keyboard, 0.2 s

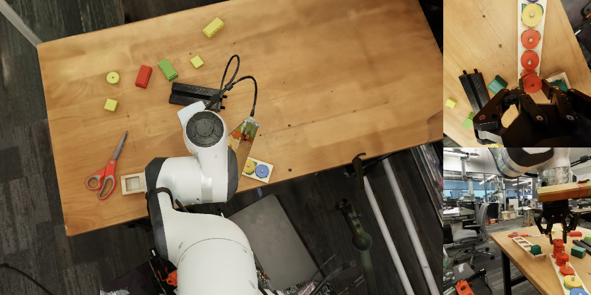R -39 1041 269, -1 99 14, -33 13 -93, 35. Camera 1118, 0 97 26, 100 0 0

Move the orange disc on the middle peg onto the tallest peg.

> f1 x35
